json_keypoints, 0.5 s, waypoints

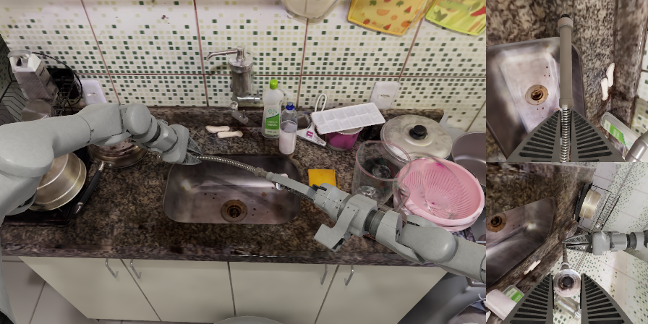R 554 -88 226, 59 77 -25, -23 45 86, 44. L 710 158 133, 38 -33 -86, 89 -13 44, 14. Camera -15 -29 1030, 62 4 -79, 3 -100 -3
{"right": {"points": [483.3, -179.9, 255.1, 561.8, -102.3, 198.1, 547.1, -73.3, 253.1]}, "left": {"points": [664.0, 197.2, 236.4, 724.7, 155.4, 140.2, 694.4, 159.8, 125.2]}}

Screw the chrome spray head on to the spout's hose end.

{"right": {"points": [478.5, -176.3, 254.1, 549.5, -86.9, 215.6, 555.0, -85.4, 234.7]}, "left": {"points": [662.3, 195.8, 235.3, 716.1, 154.3, 135.9, 698.3, 156.8, 127.2]}}
